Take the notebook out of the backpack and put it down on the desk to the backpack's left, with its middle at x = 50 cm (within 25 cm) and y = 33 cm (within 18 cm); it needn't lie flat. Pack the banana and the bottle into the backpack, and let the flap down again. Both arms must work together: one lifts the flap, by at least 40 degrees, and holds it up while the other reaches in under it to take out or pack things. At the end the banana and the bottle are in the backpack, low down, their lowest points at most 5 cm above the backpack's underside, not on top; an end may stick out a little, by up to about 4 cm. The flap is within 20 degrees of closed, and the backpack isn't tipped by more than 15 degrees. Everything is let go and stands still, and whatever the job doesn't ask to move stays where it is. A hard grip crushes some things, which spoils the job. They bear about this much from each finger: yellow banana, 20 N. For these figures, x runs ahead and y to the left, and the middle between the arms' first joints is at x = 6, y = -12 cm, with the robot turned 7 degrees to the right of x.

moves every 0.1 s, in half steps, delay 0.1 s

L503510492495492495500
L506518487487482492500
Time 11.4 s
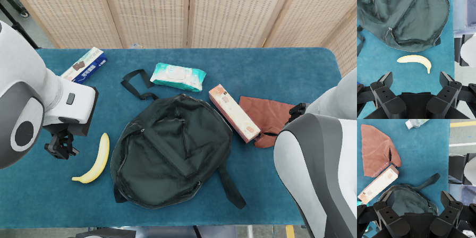C568 R565636284500600500491500400085e554552166 L441638293499600497489497401085e431551178

L510530475480472485500
L511542469473464481500
L514550466469458479500
L514554466467456478500
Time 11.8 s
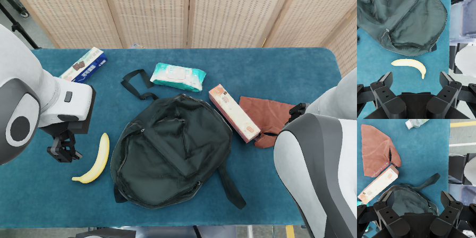C568 R565636284500600500491500400085e554552166 L442641290508599488502488401085e431550180

L516554464467456478500
L516554464467456478500
L516552462465456478500
L516550462465456478500
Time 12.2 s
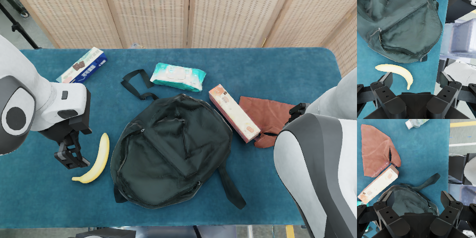C568 R565636284500600500491500400085e554552166 L444648285522595478520473406085e431548186

L518550463465456478500
L518550463467456478500
L518548463467456478500
L518548463465456478500
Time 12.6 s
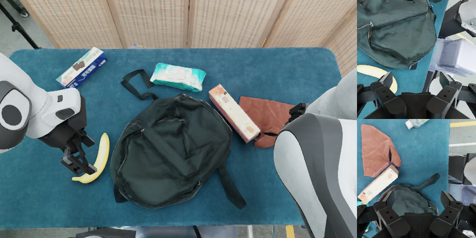C568 R565636284500600500491500400085e554552166 L446654280537588470535457417085e431546192

L518548463465456478500
L518548463465456478500
L518548463465456478500
L518546463465456478500
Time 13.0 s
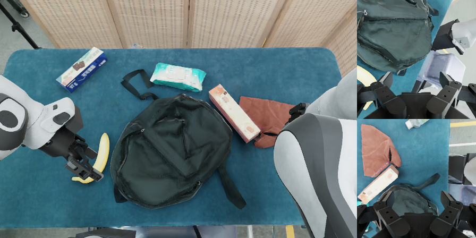C568 R565636284500600500491500400085e554552166 L448661276553578467545441433085e430545197

L518546465467456478500
L518546465467456478500
L518546465467456478500
L518548466467456478500
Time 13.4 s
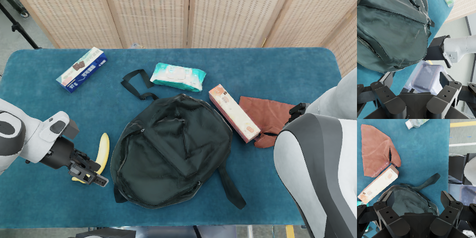C568 R565636284500600500491500400085e554552166 L450666271567567469550428452085e429544203

L514538476474468484500
L512536480476470486500
L511534484478472488500
L511532484480472488500
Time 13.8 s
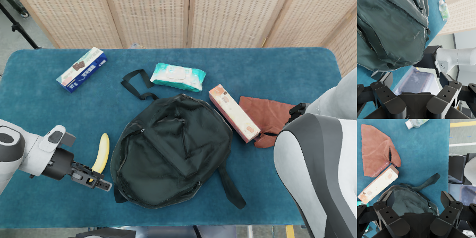C568 R565636284500600500491500400085e554552166 L452671267577558473550419468085e428543209

L509528485483480491500
L506526487485482491500
L506524489487482494500
L506524489487480492500
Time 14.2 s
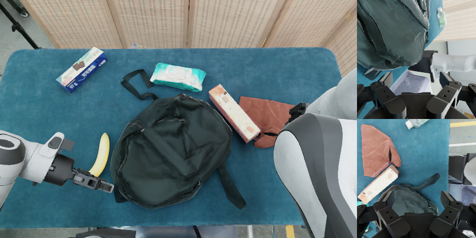C568 R565636284500600500491500400085e554552166 L453673266581553476548415478085e427543214

L506526487487480492500
L507526485487480492500
L506524487489484494500
L506520491493490495500
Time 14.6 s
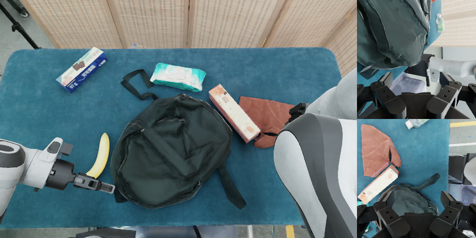C568 R565636284500600500491500400085e554552166 L453675264585548480547413487085e426543217

L503516494496492497500
L503514496498494498500
L502512498
L502510498
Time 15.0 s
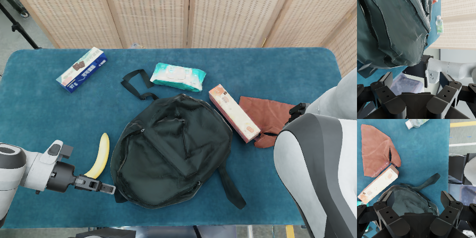C568 R565636284500600500491500400085e554552166 L454676264586547480546412490085e425543219

L501510496
L501508496
L501506496
hold
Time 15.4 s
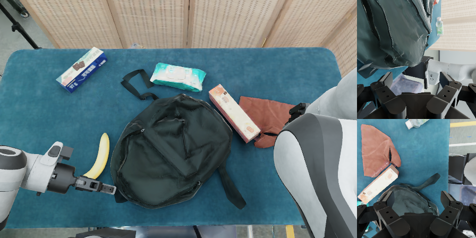C568 R565636284500600500491500400085e554552166 L454677263586547482546412490085e425544220

hold
hold
hold
L516510499498504498500
L533520495499506496500
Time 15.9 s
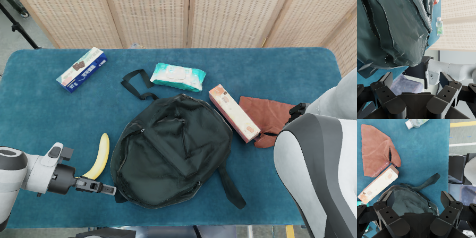C568 R565636284500600500491500400085e554552166 L454677263587547482545411490085e425544222

L548530494497510493500
L555536489495514493500
L550532494495512495500
L542526501496510497500
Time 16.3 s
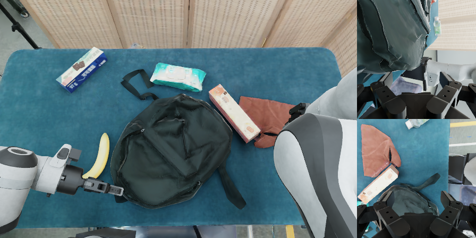C568 R565636284500600500491500400085e554552166 L461681262588543480542410490085e426544228

L535518512498508500500
L531510519498508500500
R489508506495508505500 L528500525498506500500
R476514510490516512500 L524494524500506502500
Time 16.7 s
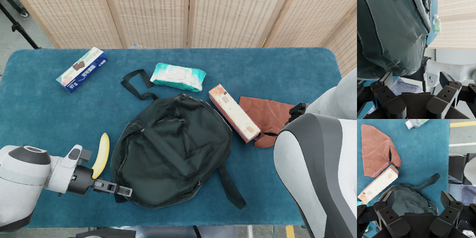C568 R565636284499600500491500400085e554551167 L465682263588542479541409490085e427545233

R461524518482526521500 L520484528
R449532524475534526500 L517476529
R444536529469538527500 L514466537
R442536533467538529500 L513456543
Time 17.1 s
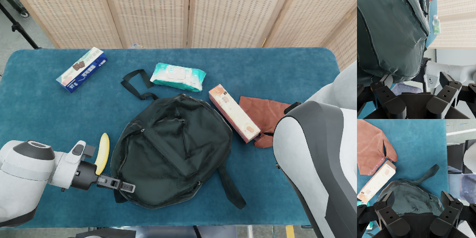C568 R559640286488599494478492403085e555549173 L466682266588543478541410488085e428545233

R439536534466538531500 L515442553496504501500
R439534534466538531500 L517430558496506501500
R444530531469536529500 L527416559495512505500
R451526528471532526500 L535408557496518510500
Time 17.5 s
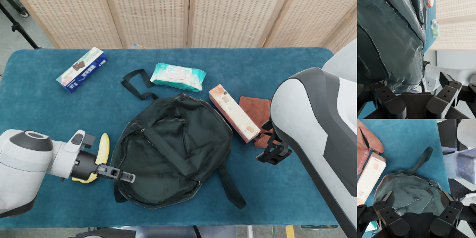C568 R551645290472595485463475410085e556545186 L467676274588543479541410487085e428545229

R455522525474528522500 L538406549498522514500
R458520523476528520500 L547410546499524516500
R458518521476526520500 L551414545499526518500
R458518521476526522500 L556418544499526520500
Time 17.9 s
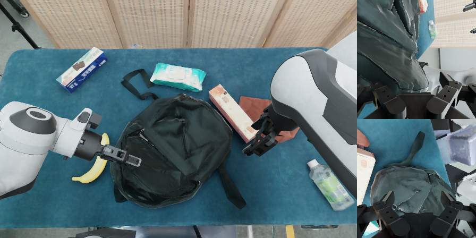C568 R545648293460590481455463419085e558543195 L473665283583549473545413481085e430544223

R469514515481520517500 L542440529497520516500
R469514517481520515500 L545452532497520516500
R464514518481522517500 L551462537497522516500
R458516519479524519500 L559464546499524518500
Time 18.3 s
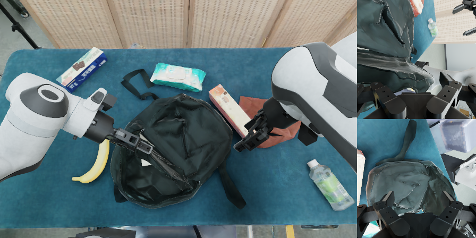C568 R541651295451585479450453427085e558543202 L480658290578554468548416475085e432543222

R469512515483518515500 L548472539497520516500
R469514517481518515500 L554490543497520518500
R466516519481520517500 L557504550499520518500
R462516520481522519500 L560512555499520520500
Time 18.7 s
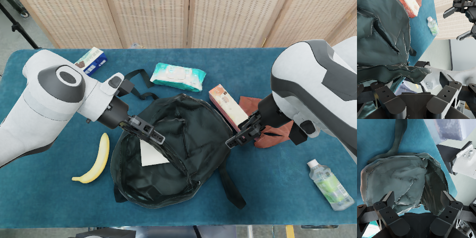C568 R536653297443579479447445435085e559543206 L488655296573558464549419469085e434544225

R469514517483518517500 L553512547497516518500
R473512516483516515500 L548518542497514516500
R475510514486514514500 L540522537497512516500
R477508514486512512500 L535522532500510514500
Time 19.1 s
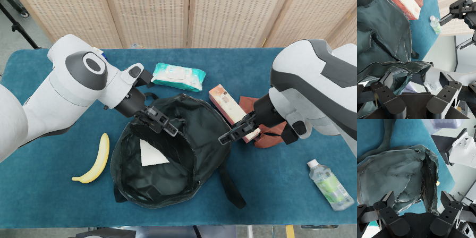C568 R533655299436574480446438443085e559543211 L495658302568562460551421464085e437545233

R478506512486510510500 L532518528498510514500
R480504511488510510500 L527514523498508514500
R482504509490508509500 L523510520498508512500
R484502510490508509500 L521508518498506512500
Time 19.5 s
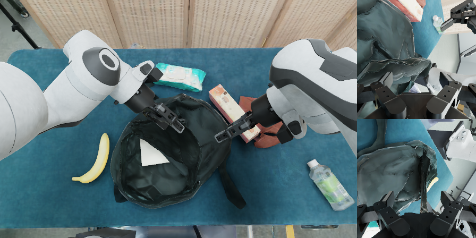C568 R531656300432571480446434447085e560544214 L499661305565563459551423462085e439547238

R487502508490508509500 L520506515498506512500
R487502508491506507500 L520504515498506512500
R487504508491506507500 L522504516500506512500
R488502508491504507500 L518502513498506512500
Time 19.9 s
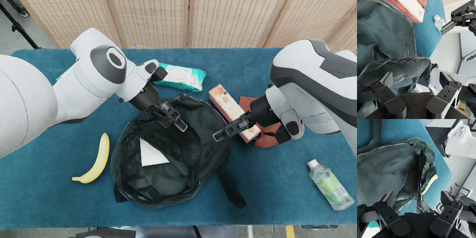C568 R530657300431569481446432450085e560544215 L501662306564564458551424461085e440548240

R489500506493504505500 L513500508498504512500
R491500507493502505500 L509498508498504510500
R491498505495502505500 L507496505498504510500
R493498505495502505500 L507494505498504510500
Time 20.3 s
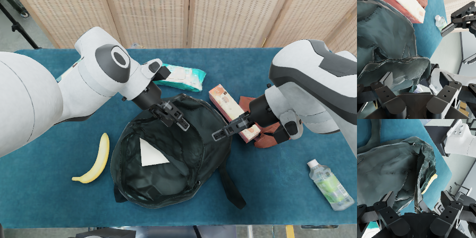C568 R529657300430569481446431451085e560544216 L502663307563565458552424461085e441548242

R495500505495502503500 L507494505498504510500
R497500504 L508494503497502508500
L506496503
hold
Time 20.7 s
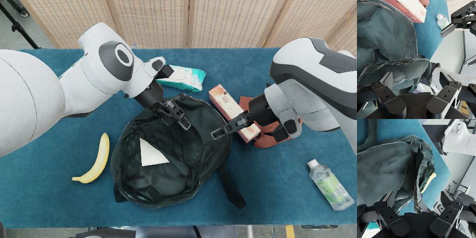C568 R528657301429567480447429453085e560544217 L503662308560567457554426460085e441548242

hold
hold
L496498497
L496498497
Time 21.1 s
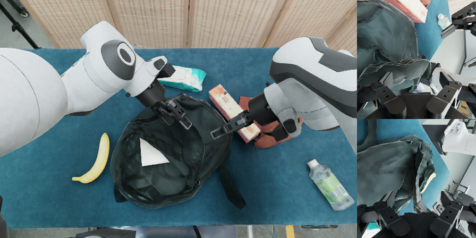C568 R528657301429567480447429453085e560544217 L503663308560567456554426461085e441548242

L496496497
L496496497
L498496498
L498498498
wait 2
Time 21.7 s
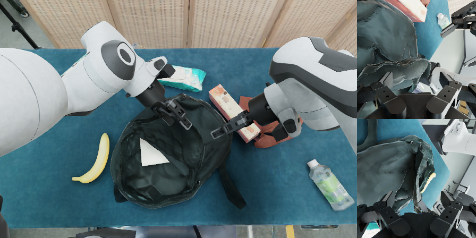C568 R528657301429567480447429453085e560544218 L503663307560567456554425461085e441548242

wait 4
R482520497498500502475
R464540494495502505475
R451560492493502507478
R445580491491502507487
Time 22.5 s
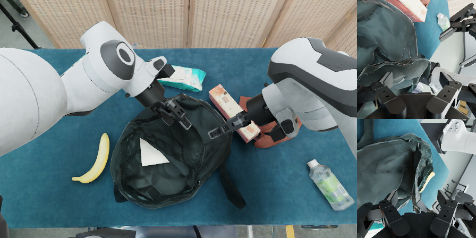C568 R525658301426564479448427455064e560545219 L503663307560567456554425461085e441548242

R452580494493500503500
R460572495
R470558497
R476546498
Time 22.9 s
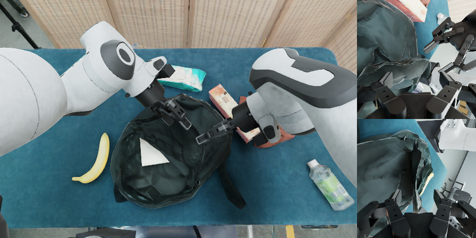C568 R518667299425562477450424460060e559546225 L503663307560567456554425461085e441548242

R486534500506498499500
R494526501506498499500
R498522500506498499460
R500522500506498499460
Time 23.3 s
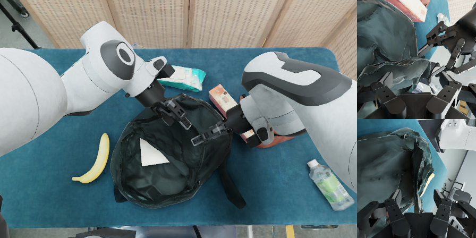C568 R516668299425562476450423460058e558547227 L503663307560567456554425461085e441548242

R502522500506498499460
R502522500506498499460
R500518500504498499461
R500512500504498501470
